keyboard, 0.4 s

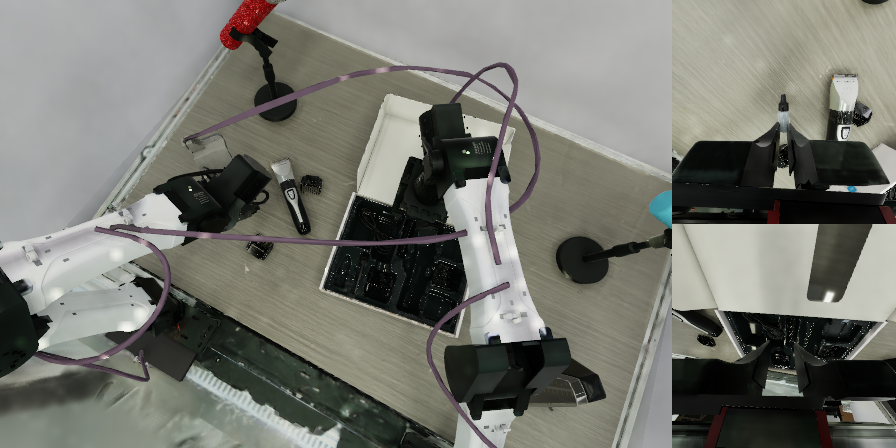R 137 660 193, -5 99 14, 95 10 -31, 40. L -200 713 241, -15 82 56, 94 -6 35, 12. Camera 770, -1 97 26, 100 1 0

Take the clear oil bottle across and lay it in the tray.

R> a43 r31 s1 i4 j15 L> d45 r25 s18 e9 l11 x5
